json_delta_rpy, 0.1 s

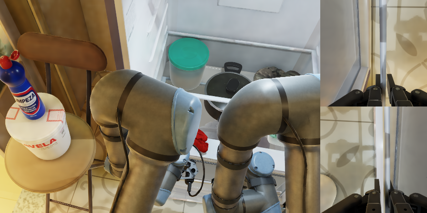R 367 -224 181, 8 12 -99, 100 4 9, 11. L 357 39 181, 9 16 -98, -99 -3 -10, 11. Camera -91 -39 1372, 54 10 -84, 19 -98 0

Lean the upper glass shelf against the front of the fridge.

{"right": {"grip": 0.03}, "left": {"grip": 0.03}}
